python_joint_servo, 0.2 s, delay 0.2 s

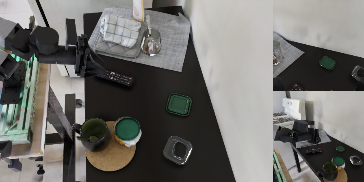R joints -23 70 43 7 -28 -21, 374 -91 210, 95 9 -30, 16 -97 19, 41. Camera 448 -585 880, 4 51 -86, 100 -8 0
arm.servo_j([-0.409, 1.225, 0.747, 0.131, -0.481, -0.367])
arm.gripper.move(0.041)

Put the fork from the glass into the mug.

arm.servo_j([-0.122, 1.247, 0.712, 0.198, -0.117, -0.280])
arm.gripper.move(0.040)
